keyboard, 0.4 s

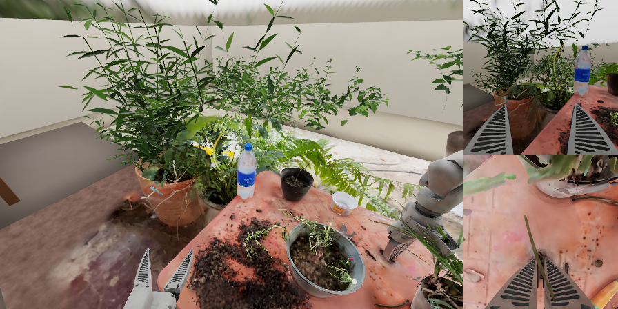R 564 669 365, 0 100 0, -97 0 -25, 10. L -184 549 308, 0 14 99, 100 0 0, 119. Base. Camera 685, 0 54 84, 100 0 0

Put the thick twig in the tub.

R> a3 r20 w1 x2
